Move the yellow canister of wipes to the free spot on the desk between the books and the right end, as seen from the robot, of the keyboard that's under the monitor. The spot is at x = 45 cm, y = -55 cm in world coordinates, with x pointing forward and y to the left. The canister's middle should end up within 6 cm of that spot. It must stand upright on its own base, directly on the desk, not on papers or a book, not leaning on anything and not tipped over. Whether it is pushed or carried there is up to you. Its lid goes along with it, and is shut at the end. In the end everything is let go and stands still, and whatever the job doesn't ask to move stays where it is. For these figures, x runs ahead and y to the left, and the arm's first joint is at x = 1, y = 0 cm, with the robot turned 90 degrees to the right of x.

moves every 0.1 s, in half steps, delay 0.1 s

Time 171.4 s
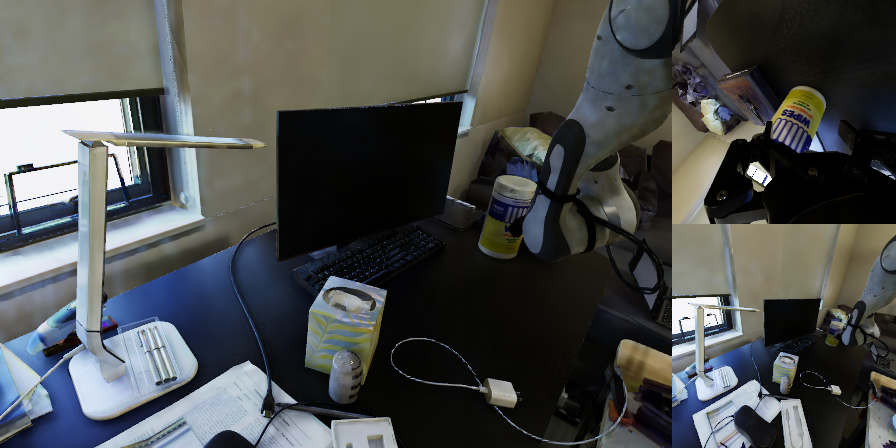C528 R631603471521572566415547475088e599481366

hold
hold
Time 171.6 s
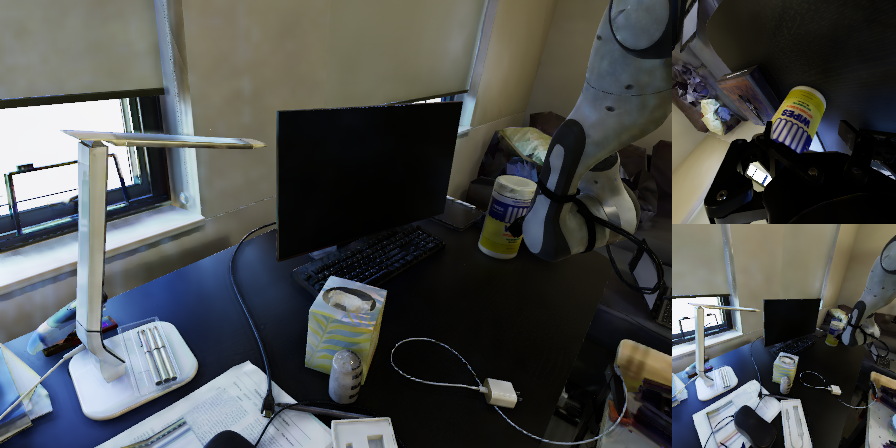C528 R631603471521572566415547475088e599481366

hold
hold
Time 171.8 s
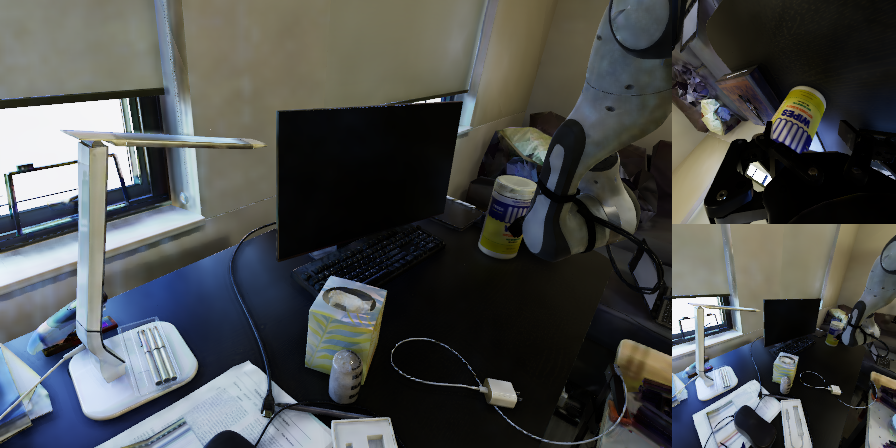C528 R631603471521572566415547475088e599481366

hold
hold
